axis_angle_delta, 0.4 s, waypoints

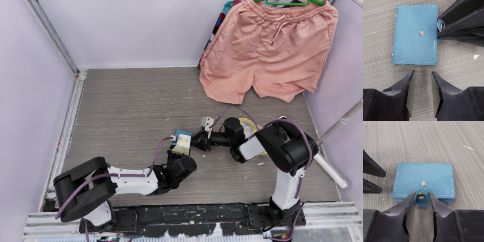R 296 -13 47, 22 95 -23, 97 -24 -4, 20. L 234 35 44, 83 -20 -52, -25 -97 -2, 24. Camera -94 29 904, 49 0 -87, -3 -100 -1

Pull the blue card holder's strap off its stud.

right position: 0.6 0.0 -0.1; rotation: 0.10 -0.77 -0.63 2.1; gripper: 0.0
left position: 0.5 -0.4 1.0; rotation: -0.56 -0.81 0.18 2.8; gripper: 2.5
